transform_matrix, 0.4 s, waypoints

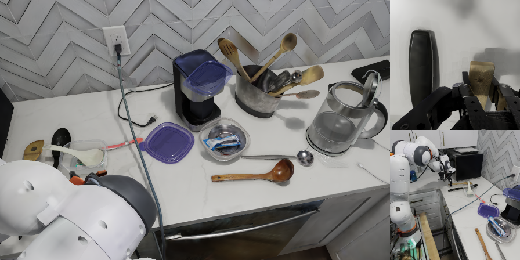R 500 366 35, 16 -3 -99, 14 99 0, 25. Camera -1 -39 865, 59 -20 -78, -31 -95 0
matrix: -0.976 0.144 0.164 0.500 0.142 0.990 -0.027 0.366 -0.166 -0.003 -0.986 0.035; gripper: 0.025

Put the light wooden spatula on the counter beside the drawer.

matrix: -0.971 0.128 0.203 0.495 0.125 0.992 -0.028 0.374 -0.205 -0.002 -0.979 0.027; gripper: 0.000
